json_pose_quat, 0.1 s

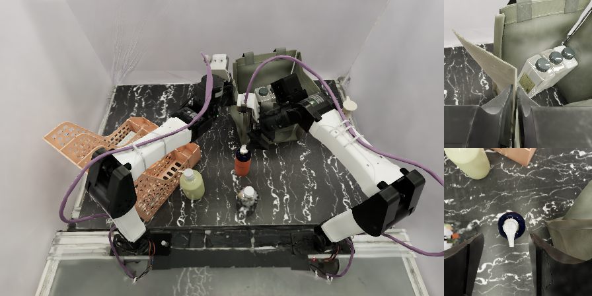R 274 -59 236, 11 76 -64, 99 -14 0, 55. L 444 -11 282, 92 -35 -18, -31 -92 23, 3. Camera -125 10 846, 51 2 -86, 0 -100 -2
{"right": {"position": [0.274, -0.059, 0.236], "rotation": [0.279, -0.684, -0.593, -0.319], "gripper": 0.055}, "left": {"position": [0.444, -0.011, 0.282], "rotation": [0.190, 0.767, -0.050, 0.611], "gripper": 0.003}}

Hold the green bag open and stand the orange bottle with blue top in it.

{"right": {"position": [0.275, -0.058, 0.235], "rotation": [0.276, -0.689, -0.588, -0.322], "gripper": 0.054}, "left": {"position": [0.443, -0.011, 0.280], "rotation": [0.192, 0.770, -0.050, 0.607], "gripper": 0.000}}
